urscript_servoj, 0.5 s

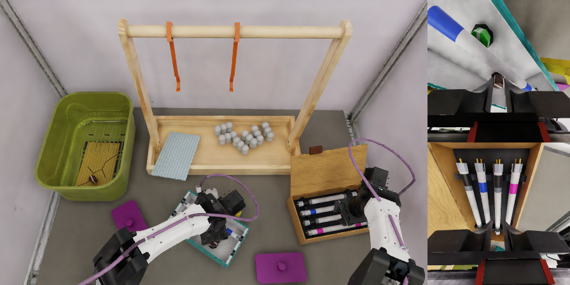R joints -23 94 68 -51 5 56, 300 -416 86, 14 -15 -98, -98 -18 -11, 25. L joints -53 117 92 -62 -6 -66, 224 -8 65, 11 2 -99, 23 -97 0, 27. Camera 4 -2 1050, 50 0 -86, 1 -100 1
servoj([-0.4014, 1.6383, 1.1794, -0.8932, 0.0837, 0.9837]) # right
rq_move(182) # right
servoj([-0.9185, 2.0335, 1.5973, -1.0826, -0.1111, -1.1509]) # left
rq_move(177) # left

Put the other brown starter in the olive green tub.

rq_move(183) # right
servoj([-0.9184, 2.0269, 1.6102, -1.1086, -0.1051, -1.1477]) # left
rq_move(179) # left
